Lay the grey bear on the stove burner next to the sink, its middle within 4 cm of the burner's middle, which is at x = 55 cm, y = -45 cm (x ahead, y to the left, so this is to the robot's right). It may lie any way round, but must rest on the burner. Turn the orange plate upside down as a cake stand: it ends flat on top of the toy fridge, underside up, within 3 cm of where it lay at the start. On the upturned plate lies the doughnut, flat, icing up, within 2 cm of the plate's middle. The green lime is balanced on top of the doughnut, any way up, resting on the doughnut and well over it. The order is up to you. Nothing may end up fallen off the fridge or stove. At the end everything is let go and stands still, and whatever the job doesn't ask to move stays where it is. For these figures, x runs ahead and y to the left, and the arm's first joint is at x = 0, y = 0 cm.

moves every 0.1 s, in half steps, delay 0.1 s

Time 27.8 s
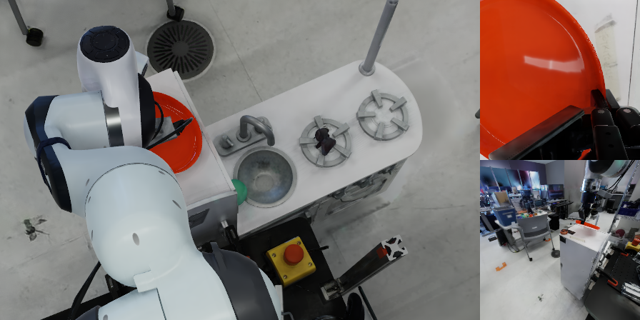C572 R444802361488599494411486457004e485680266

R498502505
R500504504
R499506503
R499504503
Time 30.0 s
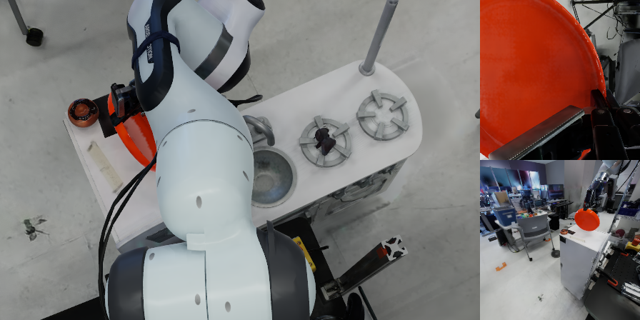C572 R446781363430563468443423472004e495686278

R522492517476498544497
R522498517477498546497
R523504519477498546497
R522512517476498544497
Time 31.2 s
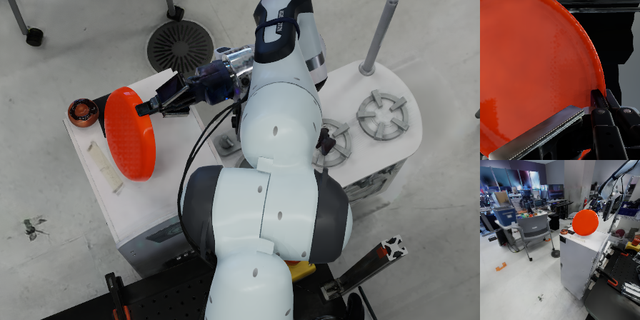C572 R456784368410488459511401504004e511717306

R514514503492496507511
R522506506499496496525
R528502511503496486515
R538518515505496479524
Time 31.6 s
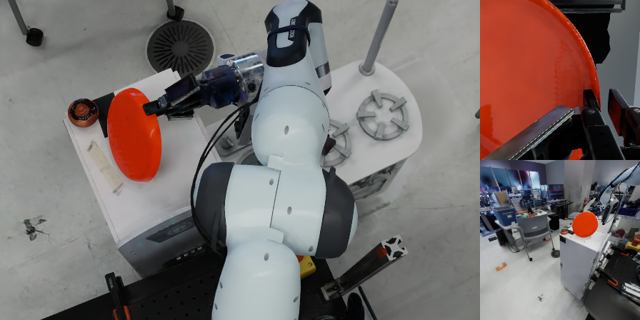C572 R459785370410483459516401504025e513724309

R546536514504496473516
R551562514506496465507
R552582516507496458500
R545600517511496453500
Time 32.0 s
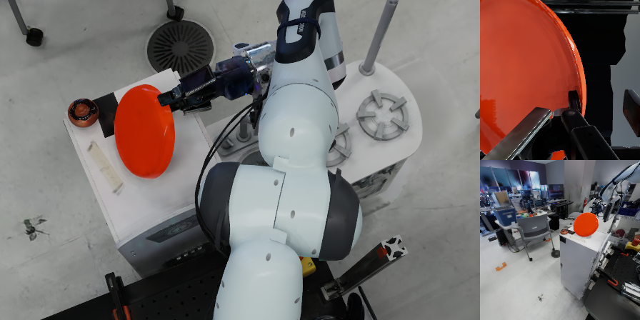C572 R466788373409495459506400499041e515724309

R541610516514496449500
R531614514518496448500
R523608508516496448500
R514588503514496458500
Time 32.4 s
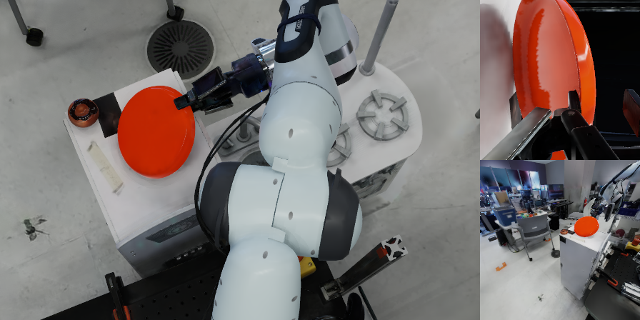C572 R472801376410516460486401491041e514725309

R512574497511496463500
R513564495508496467500
R514558492507498469500
R513552490506498472500
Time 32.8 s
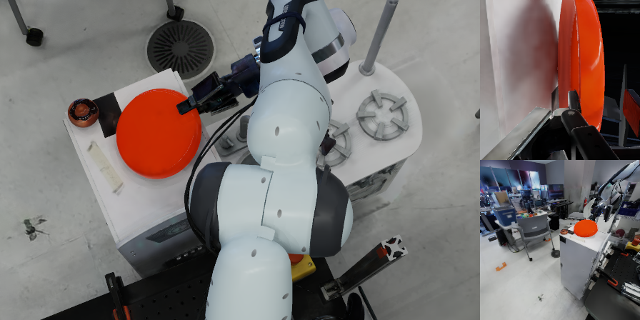C572 R473809378413529460475404485041e511725309

R513540489504498477500
R511536485502498478500
R511536483503500480500
R511538483502500478500
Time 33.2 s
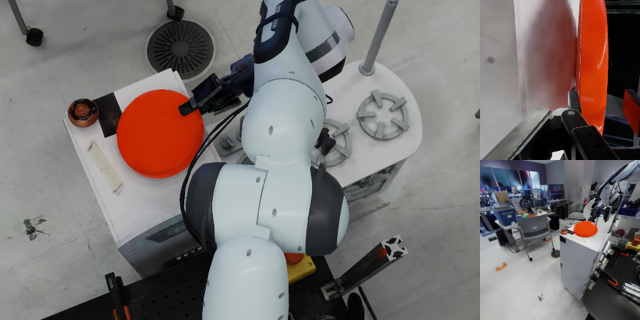C572 R474813379415534461470406483041e510725310

R508538482504500477500
R507536480504498477500
R507526480503498481500
R506518478500498485500
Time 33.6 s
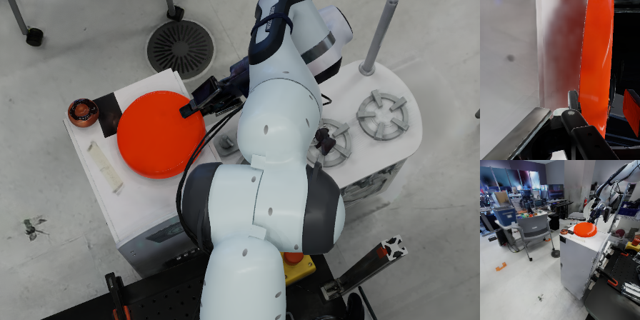C572 R474816379416539462466408481041e509725310

R509514479499500486500
R511514479499500487500
R511514479499500487500
R509512479499500487500
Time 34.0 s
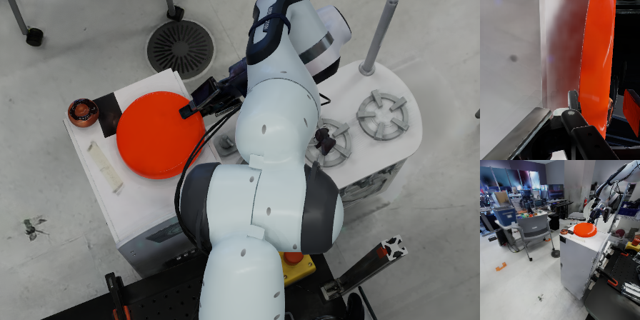C572 R474817379417541462464409481041e508723309

R505510481500500489500
R502506482499500492500
R499506486
R500506489
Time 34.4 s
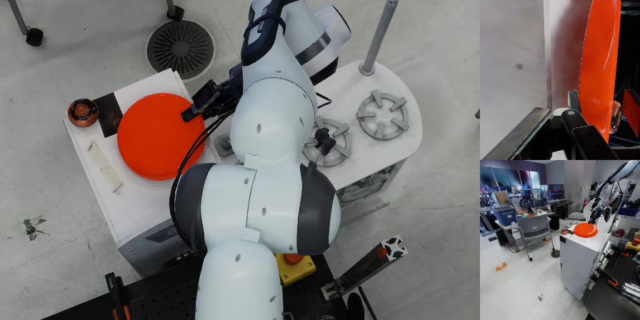C572 R475817377419545462460411480041e507721308

R500506496
R502504499
R501502504
R500500506
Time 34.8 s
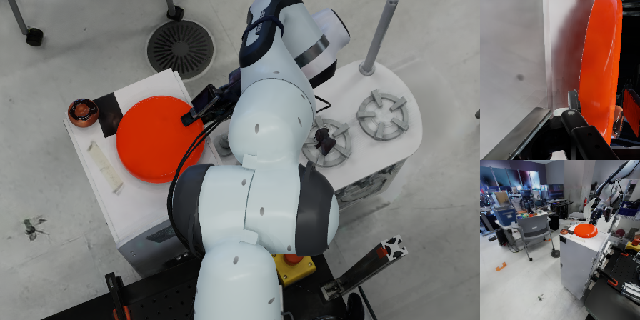C572 R475818376419544462460410481041e506720308

R500500506
R500500506
R500500506
R500500506
R500500506
R500500506
R500500504
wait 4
R507504506499500498500
R514506509502500495500
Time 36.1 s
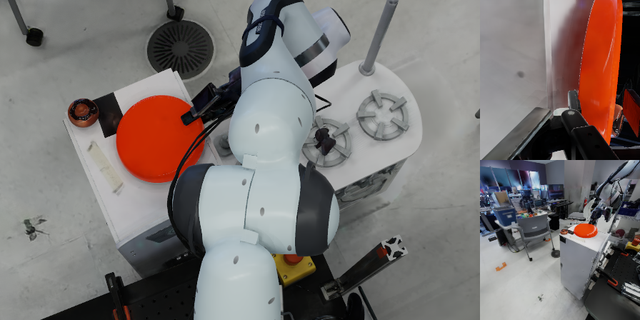C572 R475818376419545462460411480041e507720308

R523504515505500485508
R532500515510500477508
R531486514514498464515
R526468507517498457509
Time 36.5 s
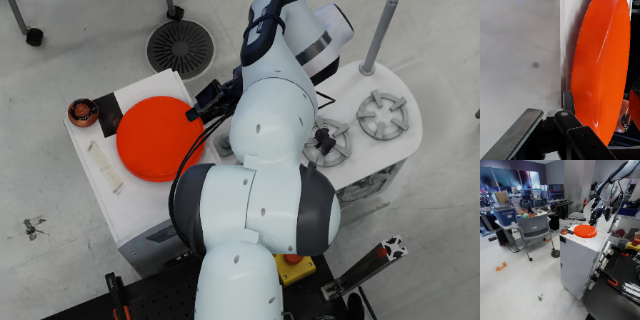C572 R479820380422552464453415477051e505718307

R512442497521498449507
R501422487522500446500
R473424474523498448500
R450436466522494453500
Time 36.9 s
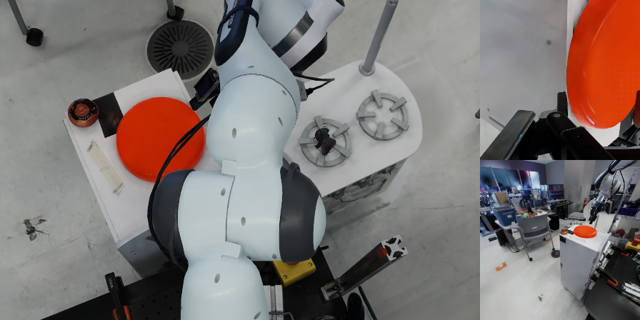C572 R480811385441576471434435463059e497707300

R428464459523490459508
R417488458520486464508
R426502458517488472506
R429506461517486472506
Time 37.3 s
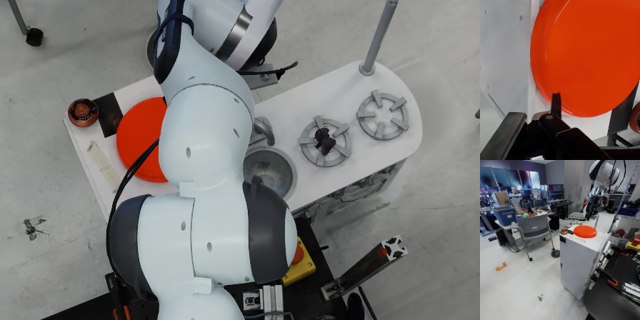C572 R468808383456586476428450452067e489698293

R431506467519486471506
R437500471518488474505
R428498470518486474505
R424496472519484473505
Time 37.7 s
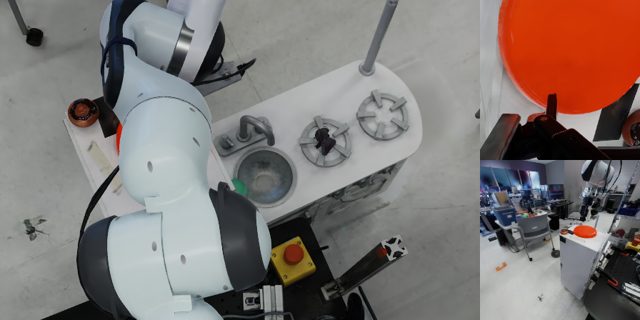C572 R456810382469593481428464441074e482695288

R433498472518486476500
R427498473520486475505
R431498473518486476505
R437498475516486476500
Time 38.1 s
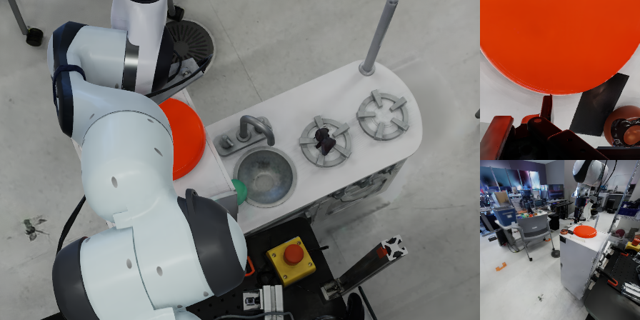C572 R444811382483598488431480431083e475694284

R458496476513492484500
R469496480512494487505
R478498483510496487505
R480498482510496487500
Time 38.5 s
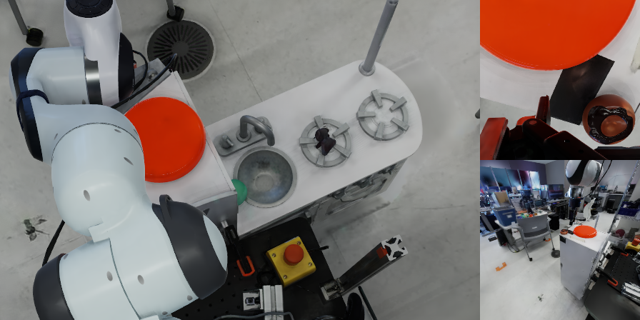C572 R436811381491599493434489426088e471694282

R480498482508496488500
R482500481509498490500
R487500484507498491500
R490500485507498491500
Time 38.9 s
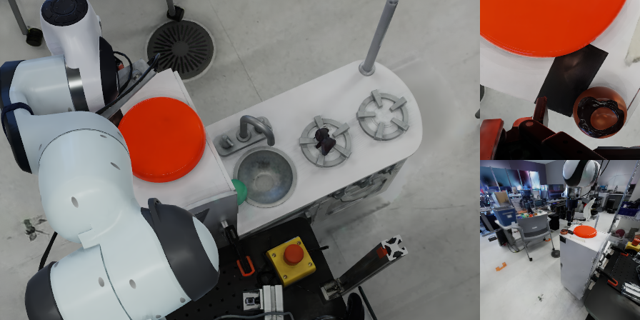C572 R431811381496600497437495423088e469694280

R492502486507500491500
R491502488507500491500
R496502489506500493500
R502504488504502494500
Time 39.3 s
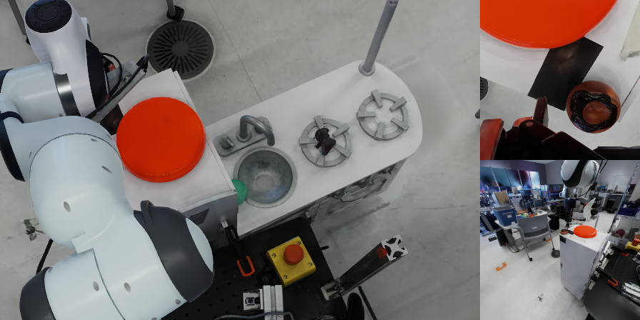C572 R429811380498600499438498421088e468694280

R507504491
R510504492
R510504492
R510504492
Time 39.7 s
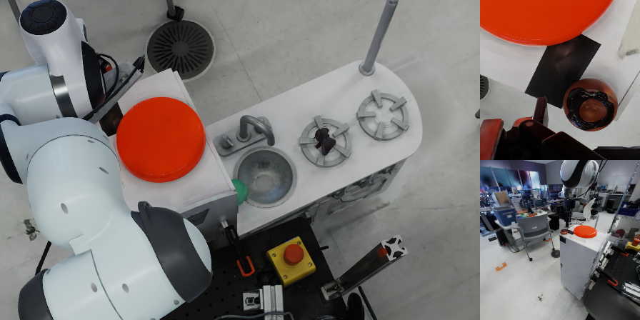C572 R428811380499600499438499422088e467694279

R507502491
R505500491
R503498492
R502494495
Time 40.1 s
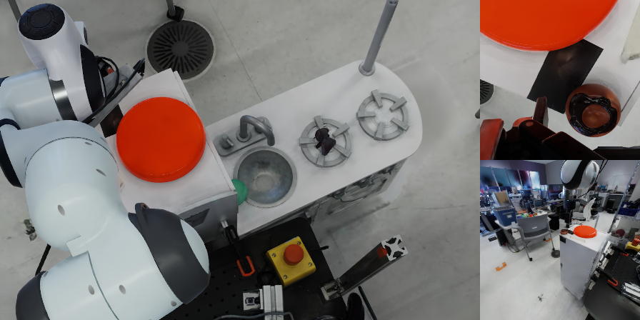C572 R429812379500600500437501422088e467694279

R502494495
R501492497
R501494497
R501496497
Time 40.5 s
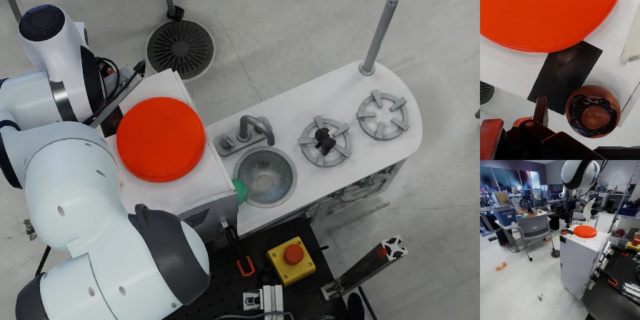C572 R429811379500600501437501422088e467693278

hold
hold
hold
hold
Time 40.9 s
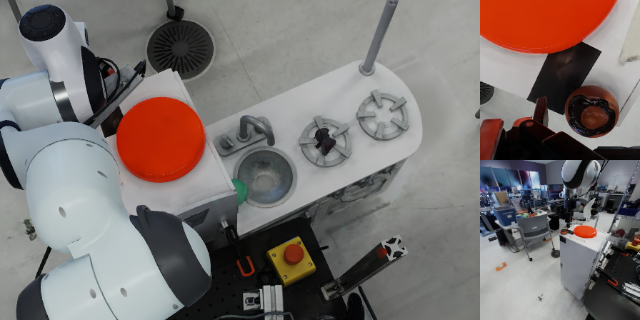C572 R430811379500600500437500422088e467693278

hold
R477514518
R455528533
R454530535
R451552541
R455570539
R465588535
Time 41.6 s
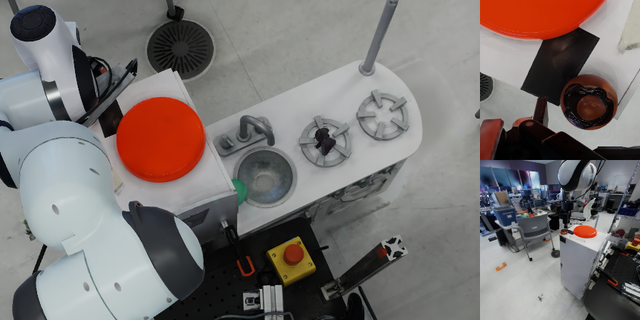C572 R425816381501600501438502422088e464698281

R471600531
R479578528
R482552524
R481524523498502505491
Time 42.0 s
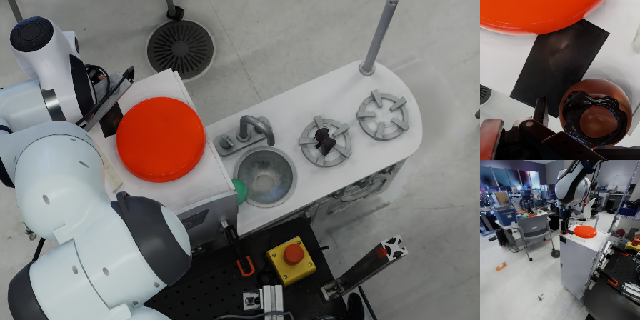C572 R424826382503600501438503422088e461702284

R480508521498502507491
R481506518498502507490
R485510512
R492512507497500503493
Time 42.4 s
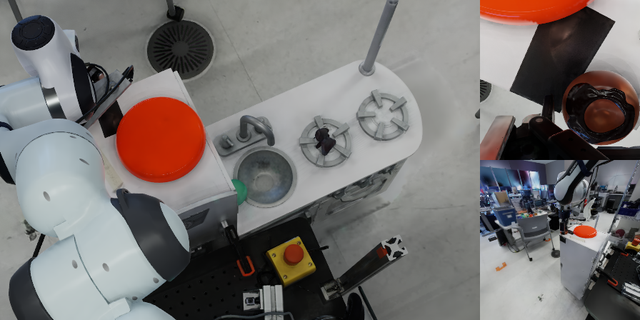C572 R422826384500600501437501423075e461704286

R496510501
R499504498497498499460
R501500497497496499460
R500496496497498499460
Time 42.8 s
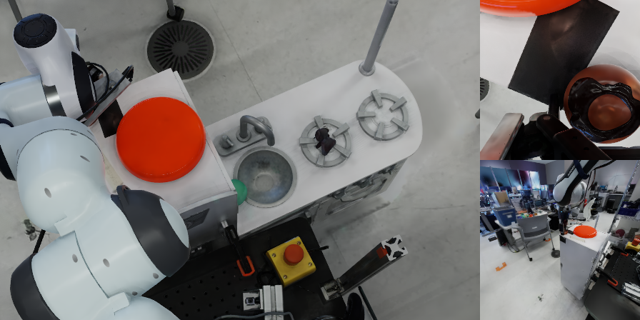C572 R421827385500600500437500423060e460706287

R505502496499498498460
R505502496500500500460
R505502496500500500460
R510474494
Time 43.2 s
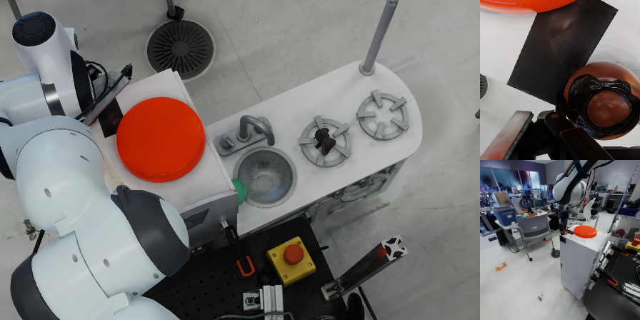C572 R421827385500600500437500422060e461705287

R516446492
R522420491
R525396488
R521412488
R518440486
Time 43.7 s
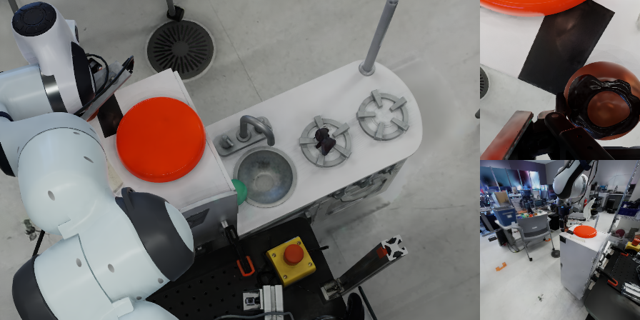C572 R422816386498600500437498423060e463702285

R518468485
R518488485
R516492485
R515490488
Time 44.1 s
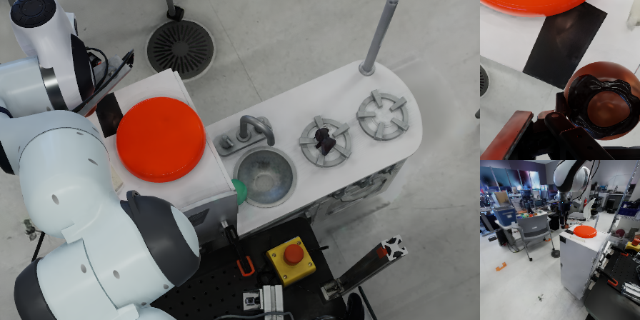C572 R423815385498600499437498422060e464700284

R511486489
R505486491
R502490495
R499496498
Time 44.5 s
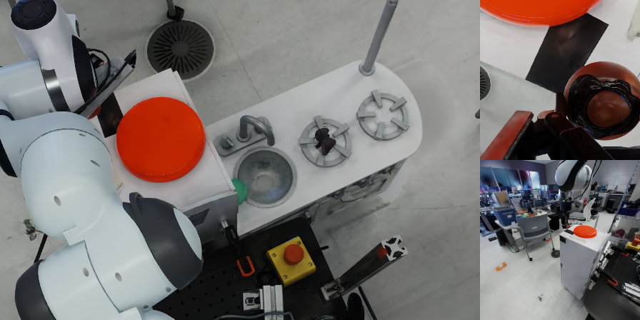C572 R425813384499600499438499422060e465698283

hold
R497504503
R498504505
R498504507
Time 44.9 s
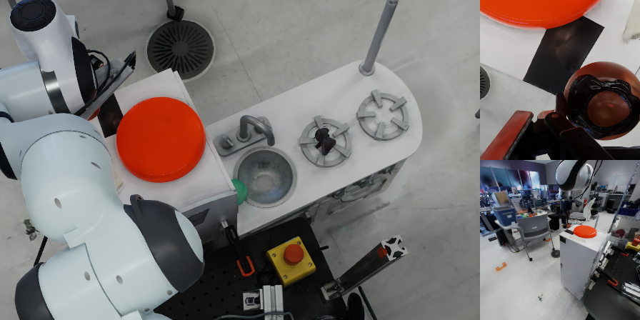C572 R424813383499600500438499422060e465698282

R498502507
R500502506
R500504504
R500504504
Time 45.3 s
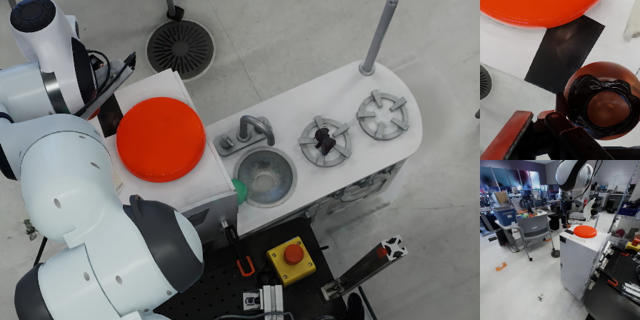C572 R424813383500600500437500422060e465698282

R497504503
R497504503
R497504503
R499504503
R500502504
R500500504
R499498503
R499498503
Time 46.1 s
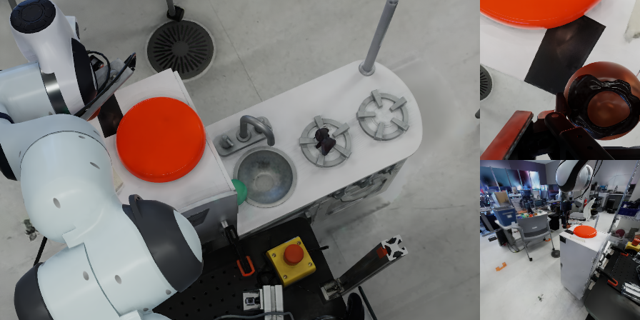C572 R424814383500600500437500422060e465698282

R499498503
R528498493500508500490
R556498484499518498490
R582498474499526498490
R567496469498522501490
R571492457499522503490
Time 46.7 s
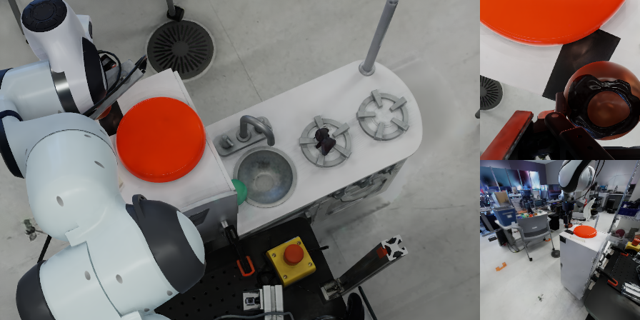C572 R433815384502600501430502429060e466697282

R575486449500526504490
R585486443500530504490
R568486448500522504490
R569486445498522505490
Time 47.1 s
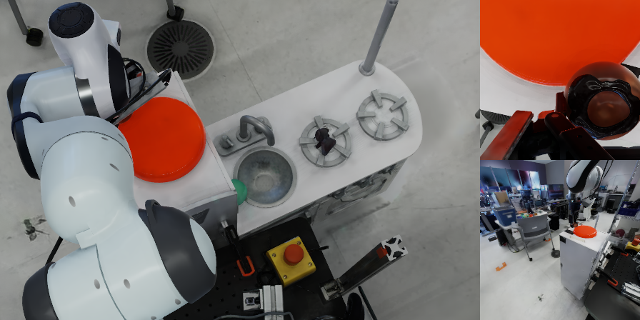C572 R444814382502600501421502439060e469693280

R571488444498524505490
R578488446500526504490
R565490451500522504490
R553500454500518504490
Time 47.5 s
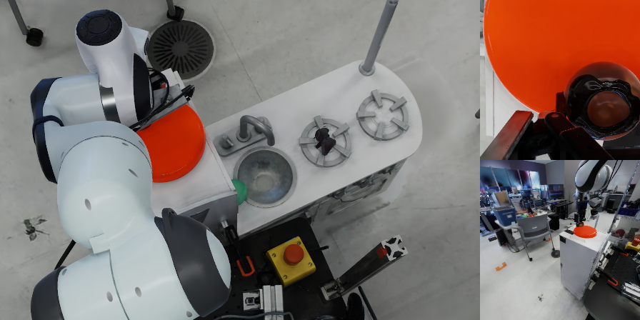C572 R454814378502600501414502449060e473689277

R539510457500514504490
R532518462500512504490
R527518466500510504490
R519510471500508504490
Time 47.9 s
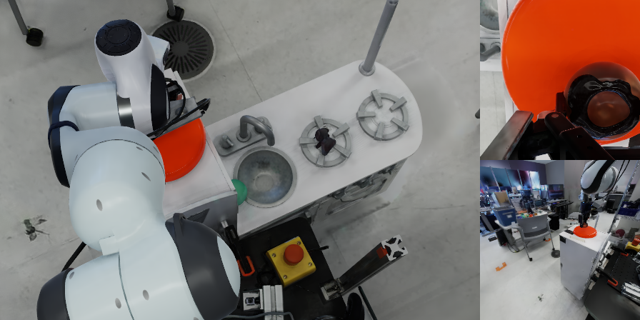C572 R460817375502600501411503454060e475688276

R509508475498504505490
R503508480498502505490
R501512480498502505490
R500516483500502506490
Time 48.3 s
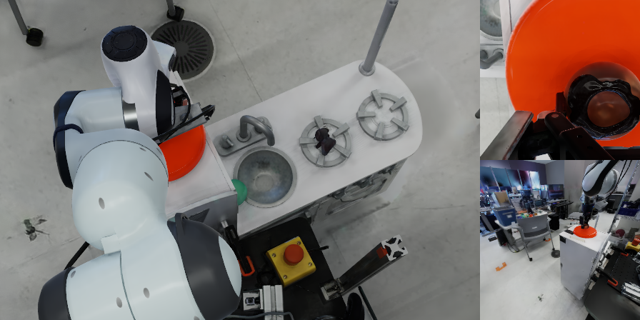C572 R461818374503600500411503455060e475688276

R499520486500502506490
R497522486498502507490
R494516485498502507490
R495512487498502507490
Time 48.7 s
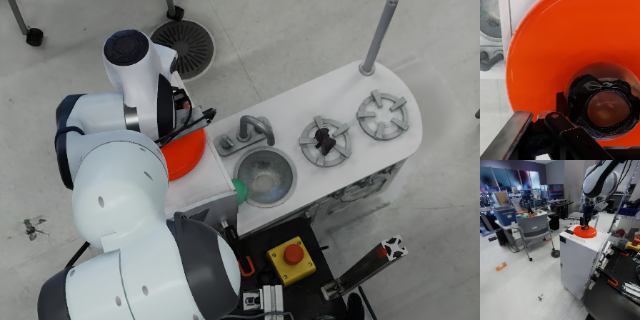C572 R462820374503600501410503456060e475688276

R493508488498500507490
R493504488498500507490
R493504488498500507490
R493504488498500507490
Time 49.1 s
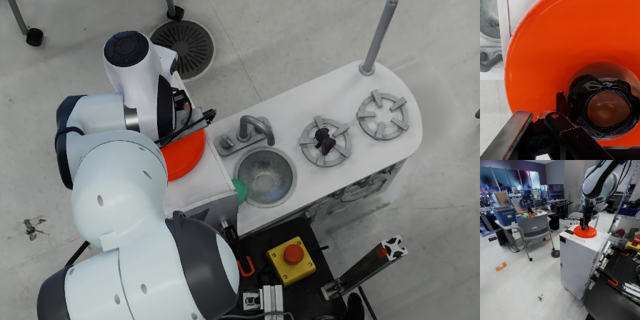C572 R461821374503600501410503456060e475689277

R496504489
R498500490
R499498492
R499498492
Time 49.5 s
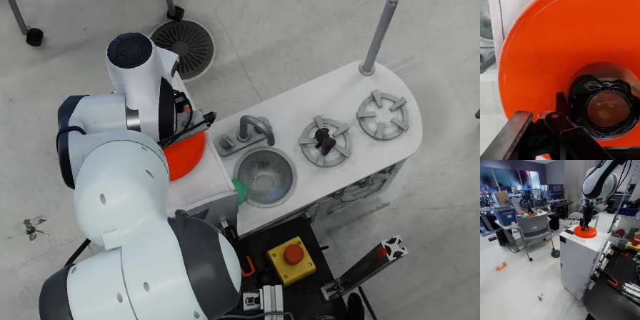C572 R461822373501600500410501456060e475689277

R499498492
R500498494
R500498496
hold
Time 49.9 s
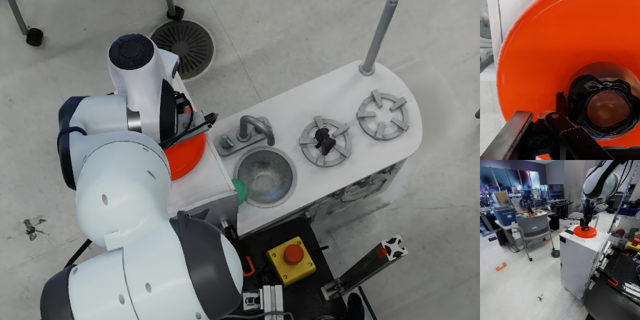C572 R461822372500600500410500456060e476688277

hold
hold
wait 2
R501498502500502500528
R501496502500502500528
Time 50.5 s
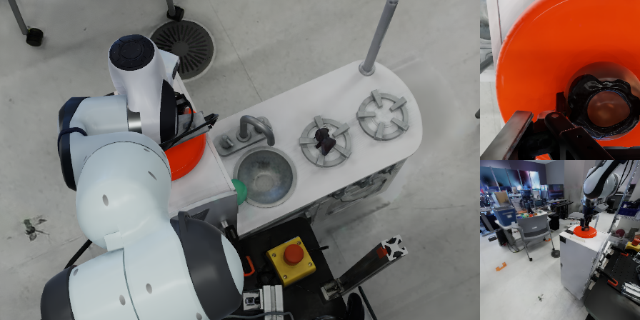C572 R461822372500600500410500456060e476688276

R501496502500502500528
R501496502500500500527
R501452502500502500518
R503408501500502500508
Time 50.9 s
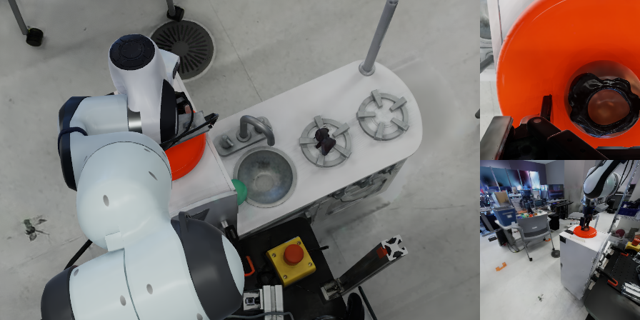C572 R461821372500600501410500456089e477687275

R529392497496506501500
R558392494493512503500
R585424492490518502500
R600458491488522503500
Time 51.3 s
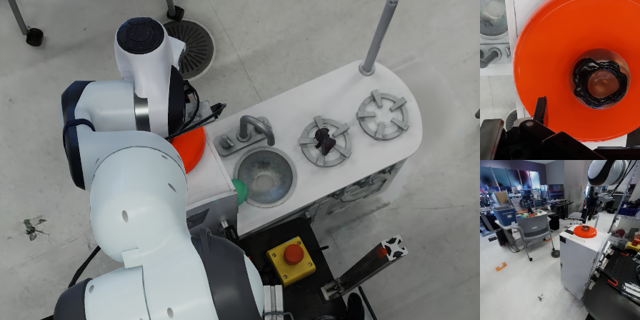C572 R465806373495600500409495459088e482683271

R606484491488522503500
R576500492490516502500
R569502490491516504500
R571500489490516506500
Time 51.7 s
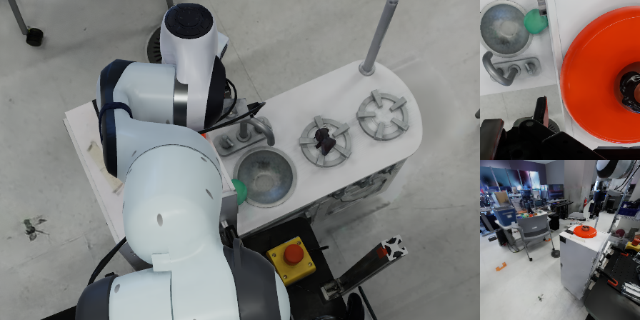C572 R480804372493600496405492470088e488681270

R582498489488518507500
R565496491490512506500
R569498494490514508500
R570502498488518509500
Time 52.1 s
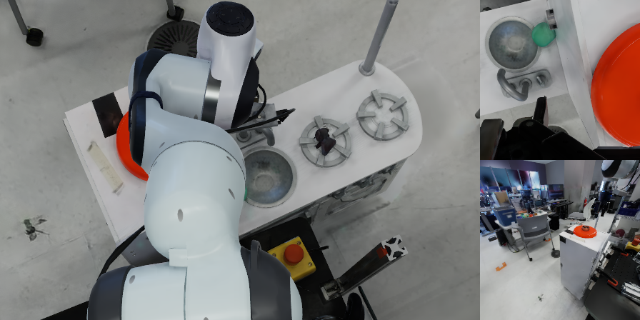C572 R491804370489599493403487479088e491681271

R569504501488518509500
R576520502485524510500
R578536506484528513500
R558538511486522508500
